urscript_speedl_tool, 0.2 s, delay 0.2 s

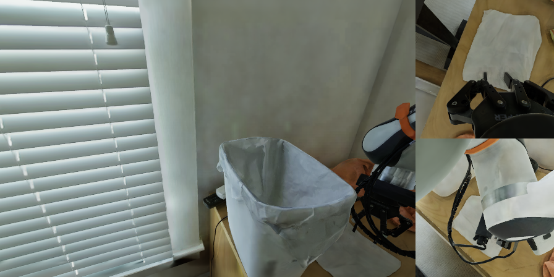R 461 467 376, -23 96 -19, -63 0 77, 46. Camera 506, 0 39 92, 100 1 0

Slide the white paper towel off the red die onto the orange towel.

speedl(in_tool([0.001, 0.007, 0.024, 0.00, 0.00, 0.00]), a=5)
rq_move(123)
